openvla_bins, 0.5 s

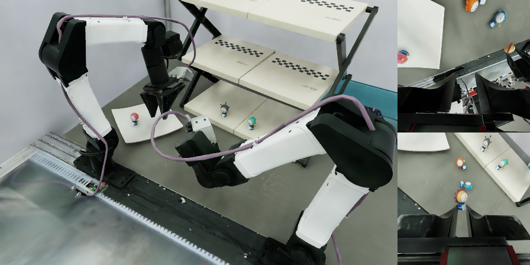R 26 86 842, -4 -21 98, 96 -27 -2, 22. L -117 -58 919, 22 86 46, 72 18 -67, 51. Camera 700, 0 -76 -65

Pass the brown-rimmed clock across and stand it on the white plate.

127 107 133 163 139 105 13 164 128 104 99 116 100 154
